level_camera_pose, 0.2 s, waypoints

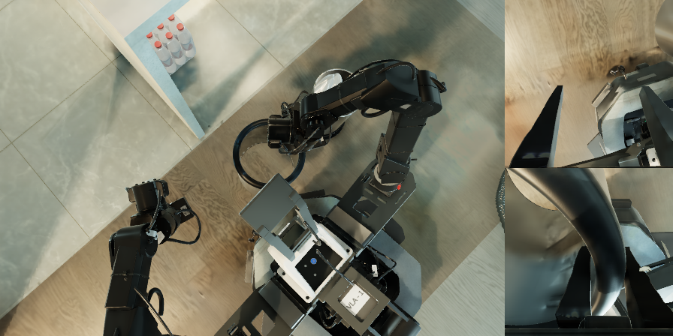R 136 852 190, 3 100 0, 97 -2 25, 19. L -200 793 8, -7 97 21, 88 -4 48, 55. Camera 1405, 0 99 15, 100 0 0
R534713297503600500597498525019 L450698252493597521588496548055

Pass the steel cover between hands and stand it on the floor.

R524720289501600501595499532000 L462702260495598517592498539055
